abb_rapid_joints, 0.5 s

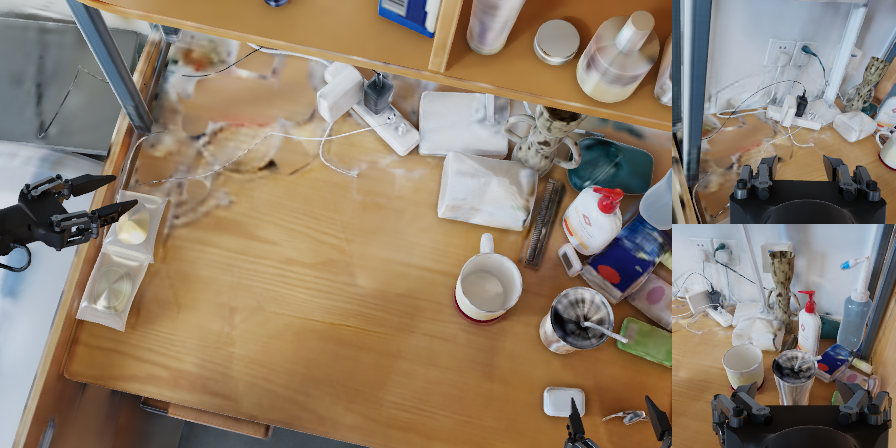R joints 43 -62 -106 138 41 -19 -17, 293 -336 223, 79 21 -58, 26 -97 1, 89. L joints 85 -50 -61 -109 -30 41 56, 404 314 235, 63 -62 -47, -54 -79 31, 54. Camera 119 -39 1332, 27 7 -96, 24 -97 0
T_ROB_R: MoveAbsJ [42.8,-62.4,-105.6,138.3,40.8,-19.1,-17.3], vmax, fine, tool0;
T_ROB_R: g_MoveTo 89.4;
T_ROB_L: MoveAbsJ [85.3,-50.3,-61.3,-108.9,-30.1,41.2,56.0], vmax, fine, tool0;
T_ROB_L: g_MoveTo 54.0;

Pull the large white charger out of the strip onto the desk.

T_ROB_L: MoveAbsJ [78.3,-44.8,-46.8,-108.0,-35.8,40.1,41.2], vmax, fine, tool0;
T_ROB_L: g_MoveTo 53.9;
